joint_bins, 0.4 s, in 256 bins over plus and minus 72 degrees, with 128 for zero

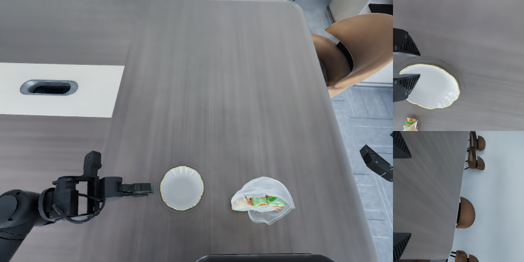R joints 17 -13 -64 -140 -20 53 69, 373 -439 263, 89 38 -25, 39 -92 0, 108. L joints 38 62 28 -126 148 58 49, 265 214 79, 10 -58 -81, 14 -80 59, 29. Camera 161 54 756, 43 -1 -90, -2 -100 0

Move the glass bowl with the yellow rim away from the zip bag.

128 128 128 128 128 128 128 255 117 128 106 128 113 118 121 67
